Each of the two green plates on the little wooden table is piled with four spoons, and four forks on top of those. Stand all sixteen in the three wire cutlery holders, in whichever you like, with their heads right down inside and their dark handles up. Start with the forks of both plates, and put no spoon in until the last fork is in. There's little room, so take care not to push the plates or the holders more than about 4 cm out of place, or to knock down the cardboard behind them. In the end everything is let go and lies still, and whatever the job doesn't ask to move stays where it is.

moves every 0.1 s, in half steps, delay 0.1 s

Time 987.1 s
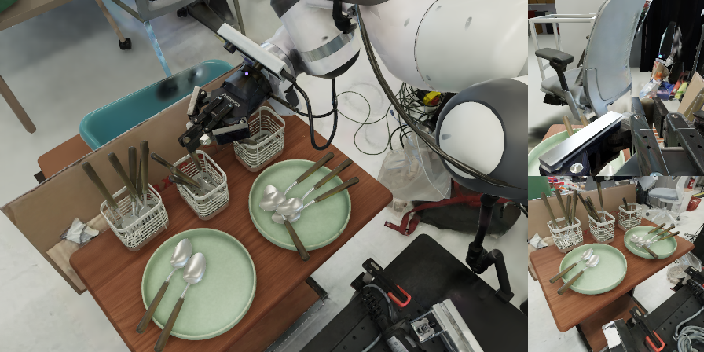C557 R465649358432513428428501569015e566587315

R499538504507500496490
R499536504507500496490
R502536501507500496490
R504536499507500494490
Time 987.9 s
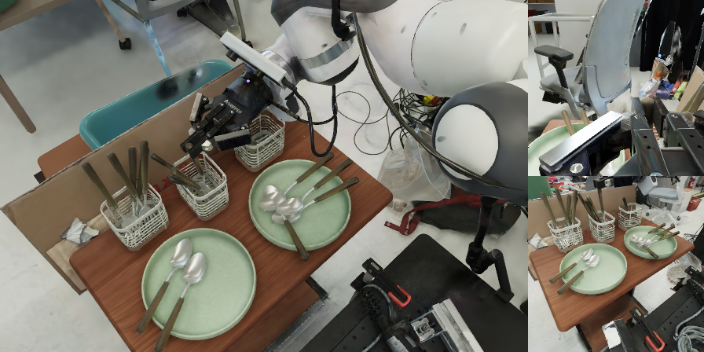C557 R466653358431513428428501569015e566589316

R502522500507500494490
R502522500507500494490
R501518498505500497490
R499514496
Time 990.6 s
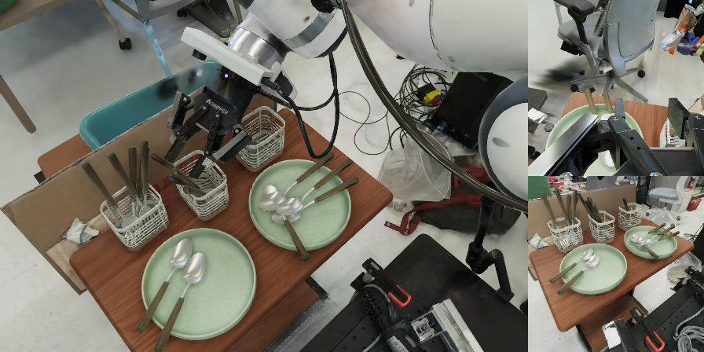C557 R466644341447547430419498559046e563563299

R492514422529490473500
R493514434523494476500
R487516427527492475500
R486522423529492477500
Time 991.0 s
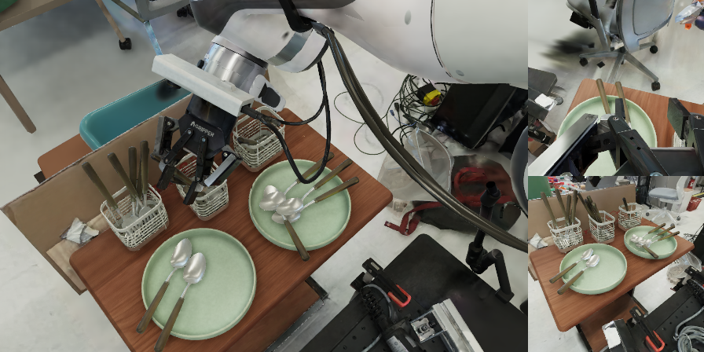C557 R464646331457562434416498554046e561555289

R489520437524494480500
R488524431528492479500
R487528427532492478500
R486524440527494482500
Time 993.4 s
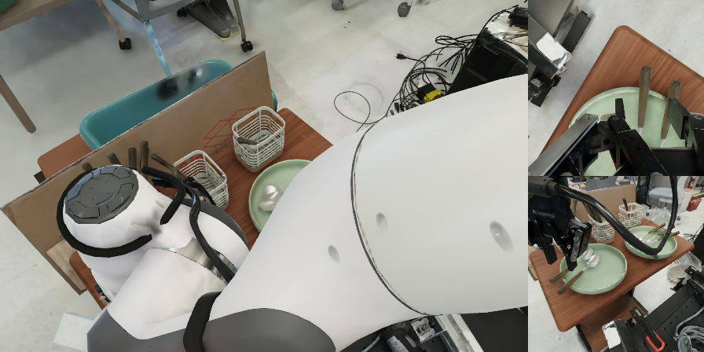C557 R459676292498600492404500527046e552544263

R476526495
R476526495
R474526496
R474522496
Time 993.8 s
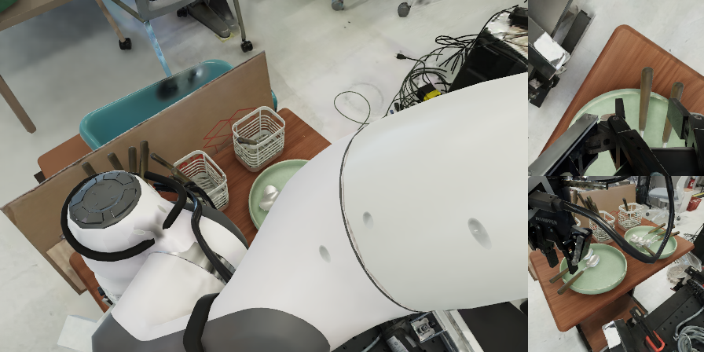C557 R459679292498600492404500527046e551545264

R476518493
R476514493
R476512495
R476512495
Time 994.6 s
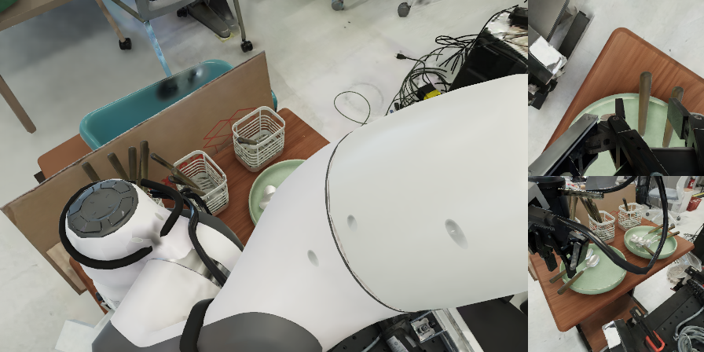C557 R458681291498600492404500528046e550546265

R491500504
R497498503
hold
R504496499
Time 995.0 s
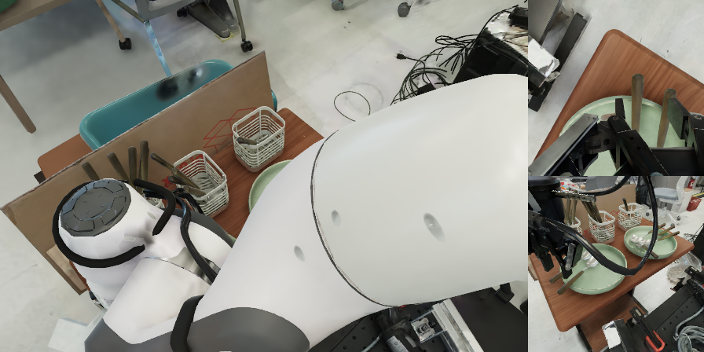C557 R456682292497600492404499529046e548547266

R506498499
R506498499
R506498499
R506498499
R506498499
R506498499
R504496499
R504496499
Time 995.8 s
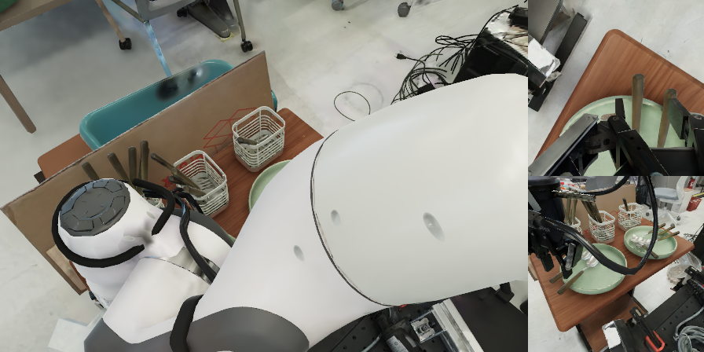C557 R456682292497600492404500529046e548547266

R502496500
R502496500
R502496500
R502496500
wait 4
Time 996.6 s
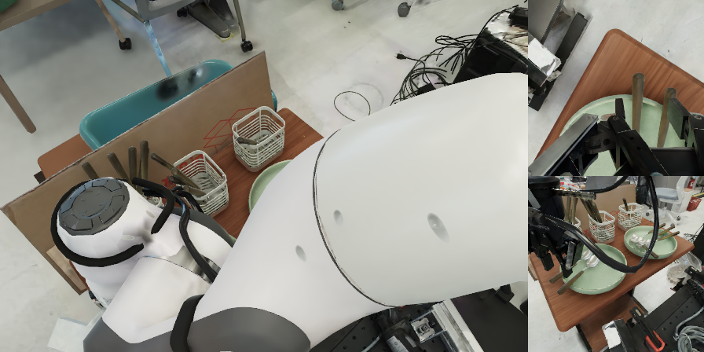C557 R456681292498600492404500529046e548547266

hold
R495528495500500500486
R488550491500500500486
R483562488500500500489
R479570490
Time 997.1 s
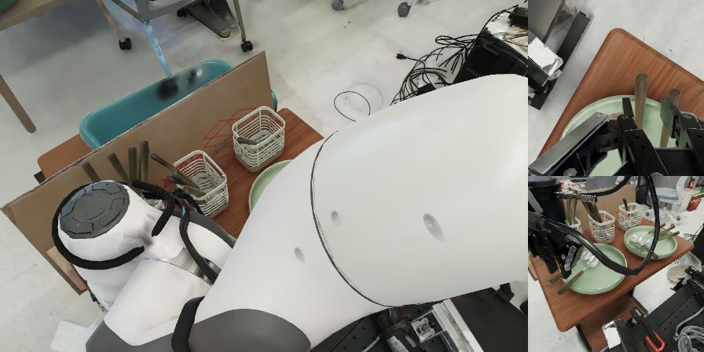C557 R457683291499600492404501528032e548548266

R478568495
R477560499
R478548503
R479540505
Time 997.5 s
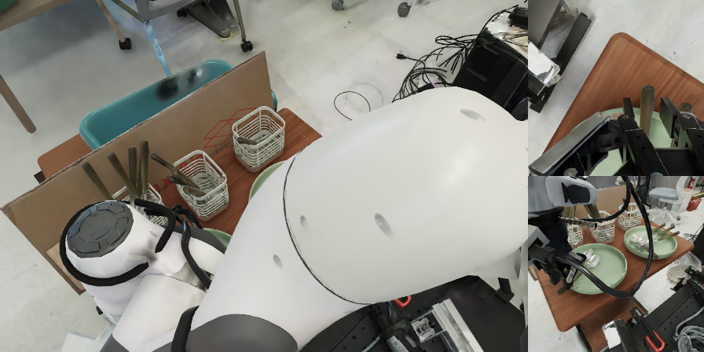C557 R457691290499600491404502528032e544551269

R477536505
R477534505
R477530505
R481530505
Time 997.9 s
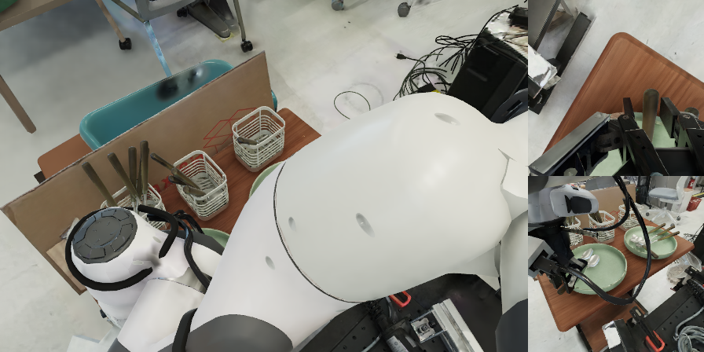C557 R457694290499600491404502528032e543552270

R484530504
R486528503
R486526503
R486522503
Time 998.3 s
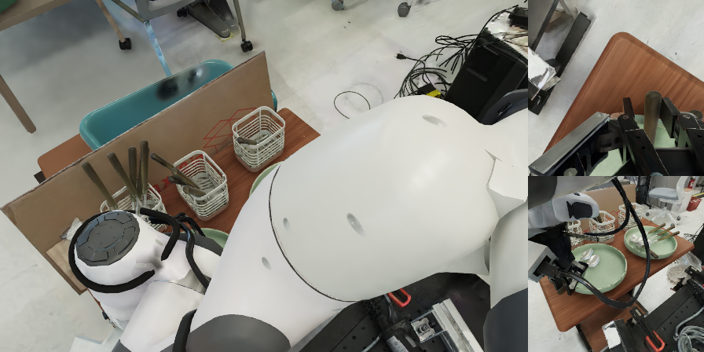C557 R457695290499600491404502528032e542553271

R486518503
R486516503
R486516503
R488516503
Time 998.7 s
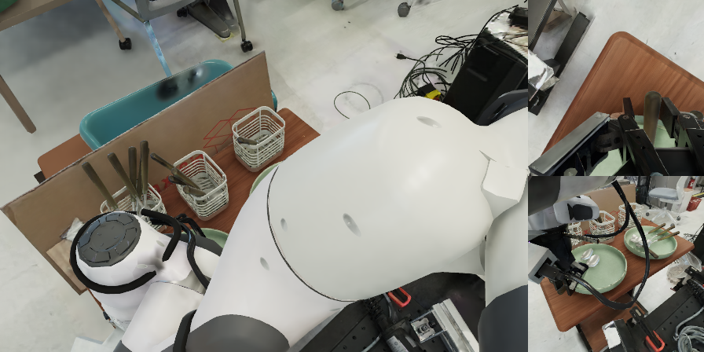C557 R457696290499600491404501528032e541553271

R490512500
R492506502
R495500503
R495496503
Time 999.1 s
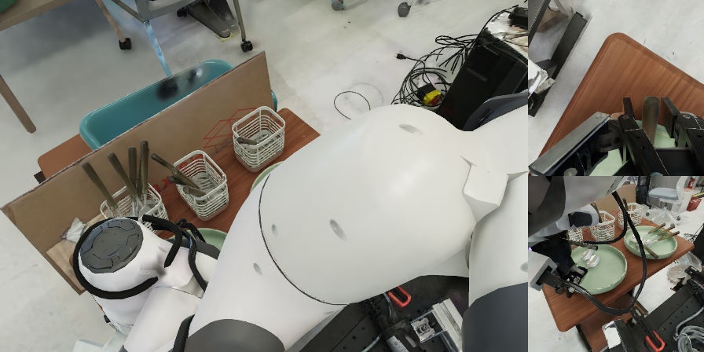C557 R456698290498600492404500528032e540554271

R497496503
hold
hold
hold
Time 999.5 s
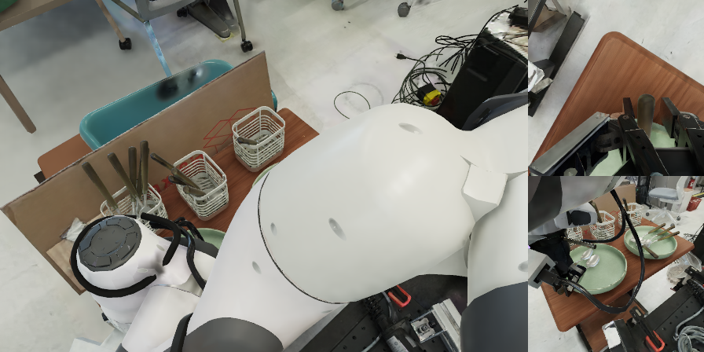C557 R455698290497600492404500529032e540555271

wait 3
R504500499500500498469
R504500499500500498469
R502500500500500498472
R502498500500500500482
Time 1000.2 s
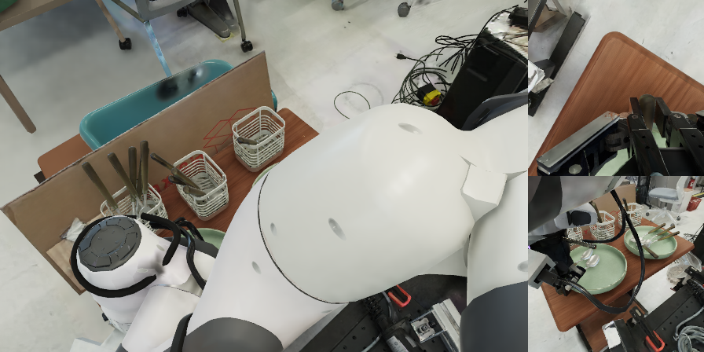C557 R455698290497600492404500529017e540555271

R502498500500500500486
R500498500500500500486
R499476506500500500486
R499452513
R497414523491504504490
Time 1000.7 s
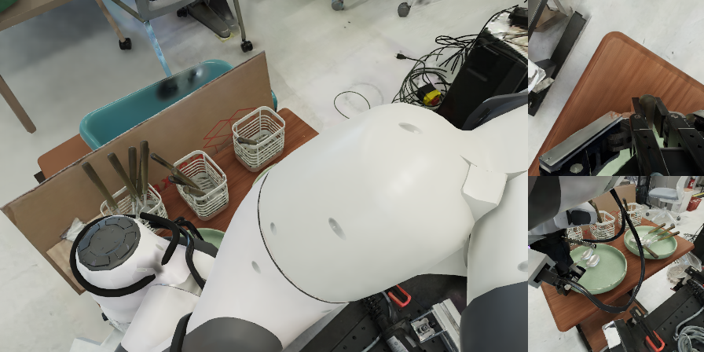C557 R455698290498600492404500529015e541554271

R497380531481506506490
R501354541466510514490
R505342546459514518490
R508344554454516521490
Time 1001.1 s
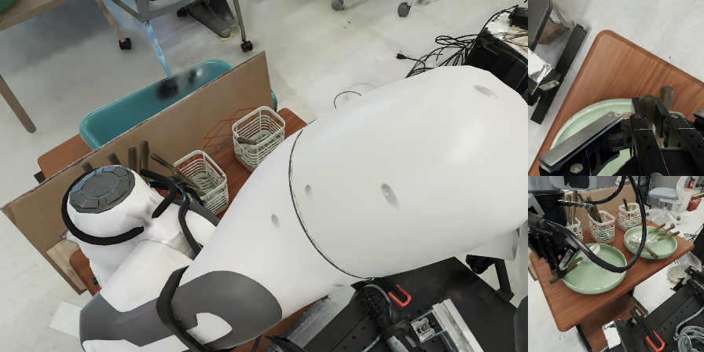C557 R454683295495598483406502534015e546550271

R511350557452518523490
R510356559453518527490
R508362562453518529490
R507364566456520531490
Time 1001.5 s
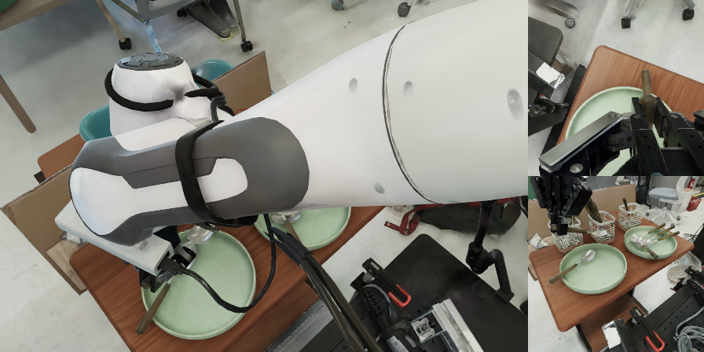C557 R456661305483591461411503545015e556546272

R506366570456520533490
R507368576457520535490
R509372584457520537490
R510380596458522539490
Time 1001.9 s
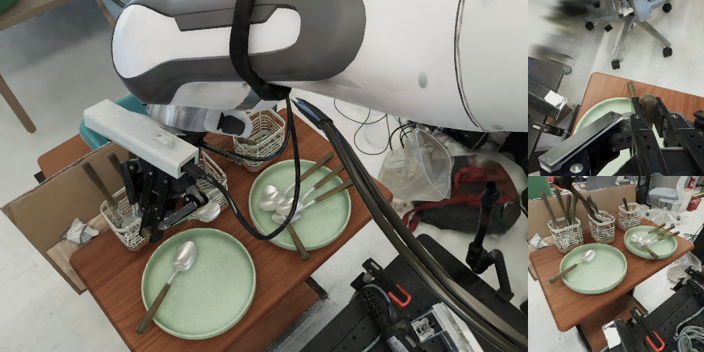C557 R459642316467577446417503555015e561546276

R508390607460522540490
R506416607463520537490
R504436606467518536490
R501452602471516533490
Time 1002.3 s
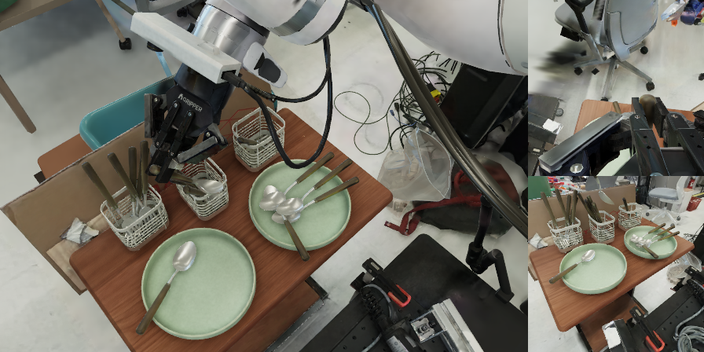C557 R462626330449559437424503564015e566548282

R494468573480510527490
R497478577482510527490
R499482582482512529490
R504484598479516532490
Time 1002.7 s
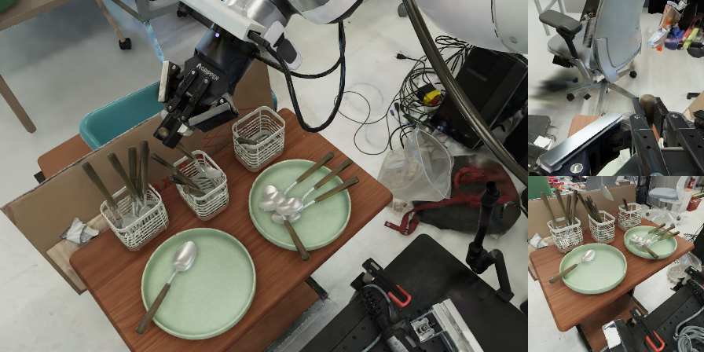C557 R464622341440546435428503569015e567554291

R506486581484512526490
R509502582484514528490
R504512579484514528490
R504516577484514528490
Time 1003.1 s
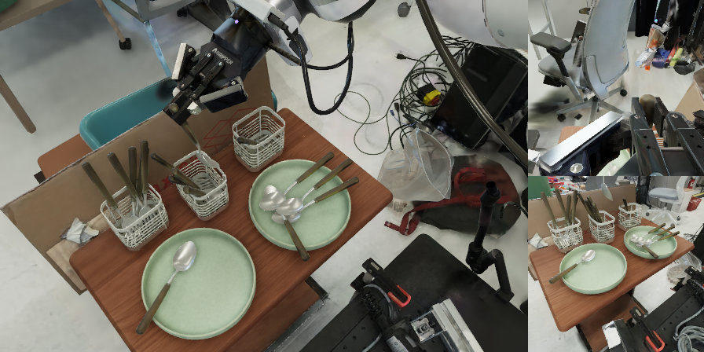C557 R466623351432535435432503573015e569560298

R502512563487510526490
R501518547490508521490
R498518533494506518490
R496518526496506517490
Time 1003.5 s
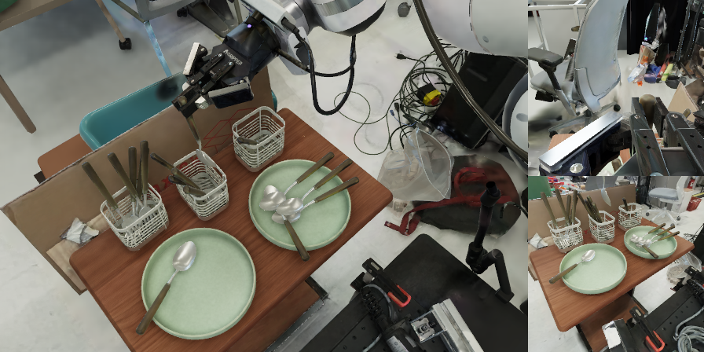C557 R467627358427525436435504576015e570566304

R495514522497506515490
R496510519499506515490e496518511
R498508519501506512490
R498508519500504510490
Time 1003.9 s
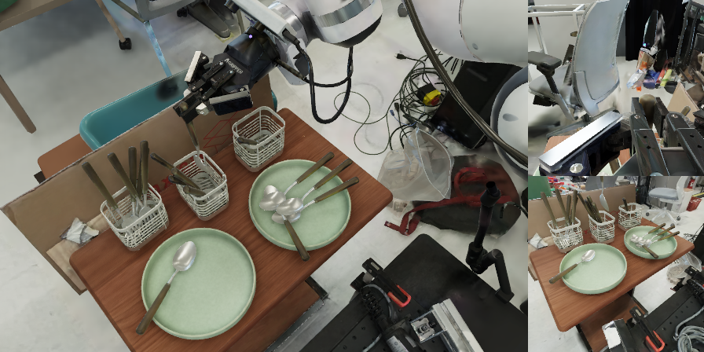C557 R466631359426521436435504576015e570569306

R496506517502504510490
R493506516502504510490
R493508516502504508490
R493504516502504508490
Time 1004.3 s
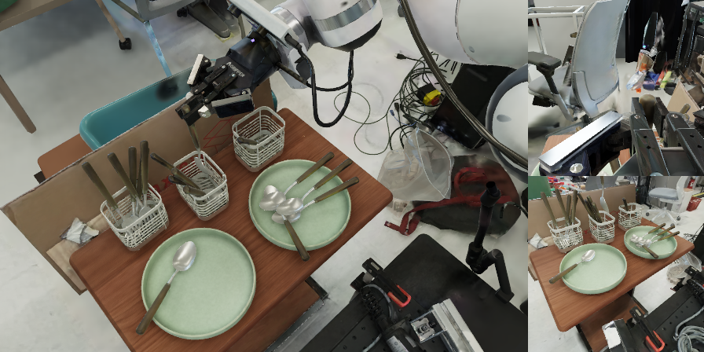C557 R467633359426520436435503576015e570571307

R495502515502504508490
R495498515504504507490
R495496515504504507490
R495496515504504507490
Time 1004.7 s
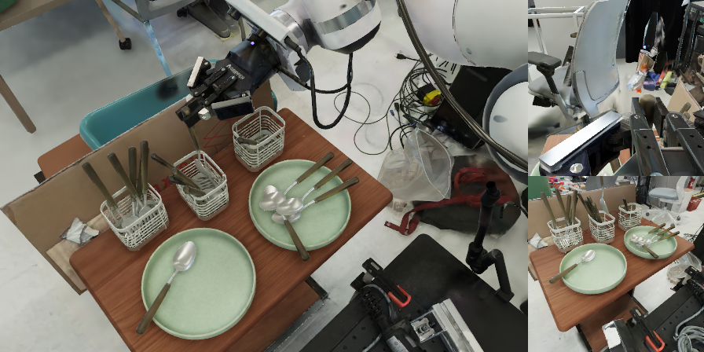C557 R467634359426520436435504576015e569571308

R495496515504504507490
R497498513501504506490
R496498509
R497500505
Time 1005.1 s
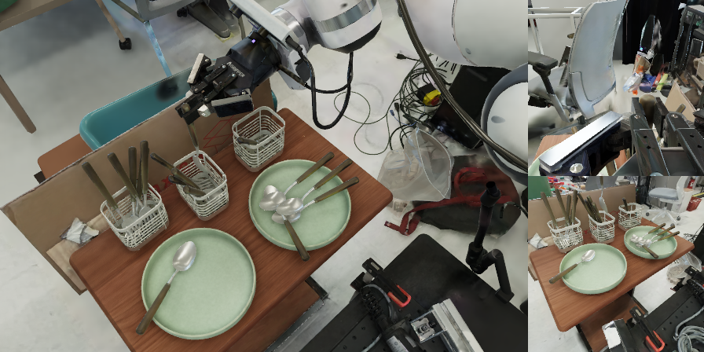C557 R466633360425519437436501577015e569571308

hold
hold
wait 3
R498528500499502502490
R496556499497502505490
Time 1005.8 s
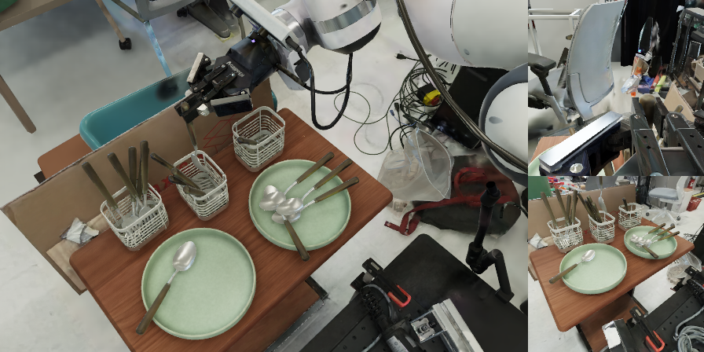C557 R466633361424518437436500577015e569572308

R501576504
R506584507
R509572510
R507558511
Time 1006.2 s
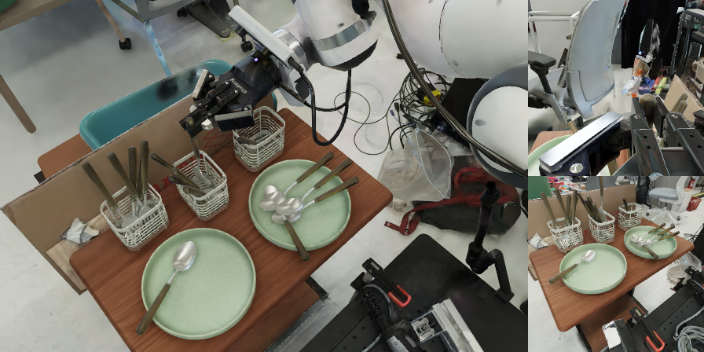C557 R467643361424515437436501577015e569576311

R505544511
R504534509
R502524508
R501522506
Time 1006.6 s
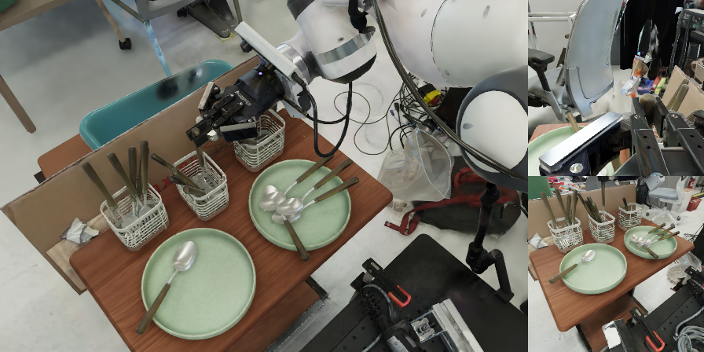C557 R468650361423514437437501578015e569580313

R499522504
R499526504
R500522502
R502524500
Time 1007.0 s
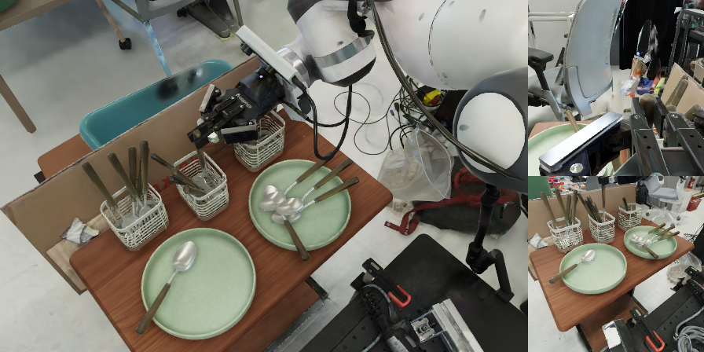C557 R468652362423513438437501578015e569582313

R505522497
R505520497
R505516497
R503514497
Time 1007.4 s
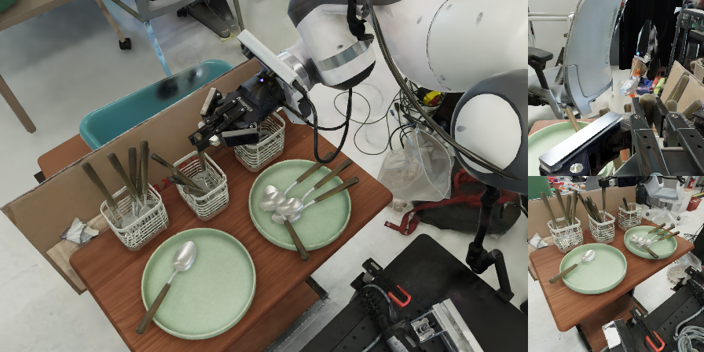C557 R468653362423513438437500578015e569583314

R503512497
R503510497
R503510497
R501508496
R501506496
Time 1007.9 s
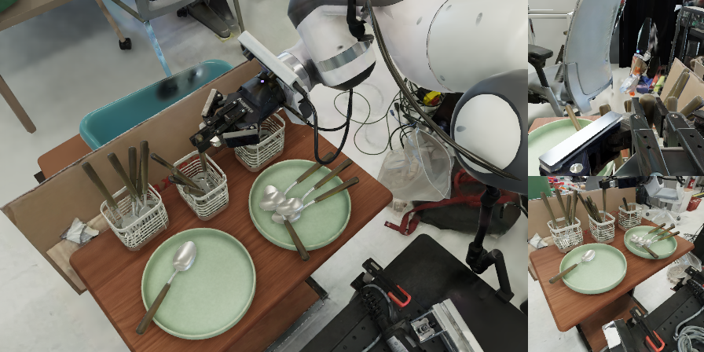C557 R469654362423514438437500578015e569583314

R501502496
R501500496
R501498496
R499496496
